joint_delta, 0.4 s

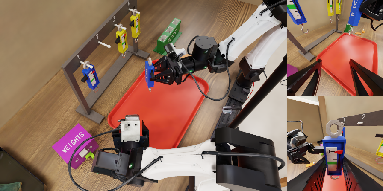R joints 40 87 26 60 -7 3, 305 39 224, 68 74 -1, 73 -68 -6, 36. L joints 22 81 35 -23 66 64, 283 199 142, 49 -79 -37, -84 -54 4, 65. Camera 110 415 794, 26 -44 -86, -86 -51 0

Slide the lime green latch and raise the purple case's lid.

R554556576490722492490 L557491411674422358501
